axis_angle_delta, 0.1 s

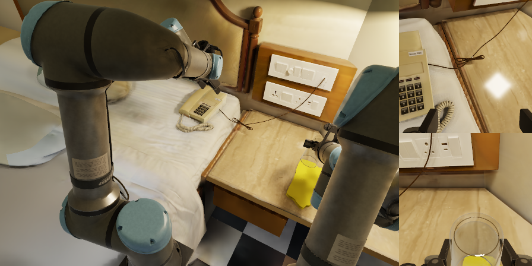R 631 -65 331, 80 18 -58, 14 -98 -13, 55. L 607 382 452, 37 -37 -85, -37 -90 23, 88. Camera -211 -3 1047, 65 35 -68, 48 -88 0

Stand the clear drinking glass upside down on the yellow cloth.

right position: 0.7 -0.5 -3.1; rotation: -0.94 -0.21 0.27 8.2; gripper: 1.6
left position: 2.9 5.6 -1.3; rotation: 0.56 -0.17 -0.81 18.2
